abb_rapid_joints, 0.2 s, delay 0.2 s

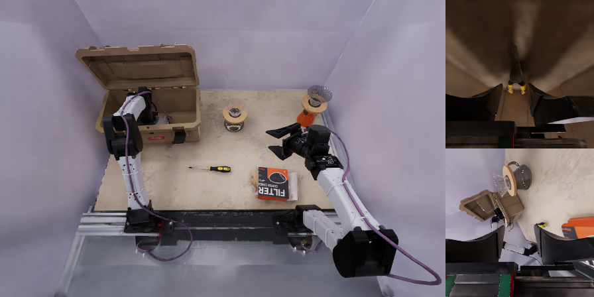R joints 2 56 38 -15 -25 75, 296 -190 190, 74 45 -51, -44 -26 -86, 70. L joints 6 136 111 -59 -14 92, 473 436 23, 7 27 -96, -99 -7 -9, 57. Camera -110 11 854, 48 -1 -88, 0 -100 1
T_ROB_R: MoveAbsJ [2.2,56.2,37.7,-14.7,-24.7,75.0], vmax, fine, tool0;
T_ROB_R: g_MoveTo 70.0;
T_ROB_L: MoveAbsJ [6.2,135.9,111.1,-58.7,-14.4,92.2], vmax, fine, tool0;
T_ROB_L: g_MoveTo 56.6;

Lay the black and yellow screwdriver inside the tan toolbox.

T_ROB_R: g_MoveTo 70.6;
T_ROB_L: MoveAbsJ [6.3,133.7,116.4,-66.2,-13.6,92.3], vmax, fine, tool0;
T_ROB_L: g_MoveTo 57.3;
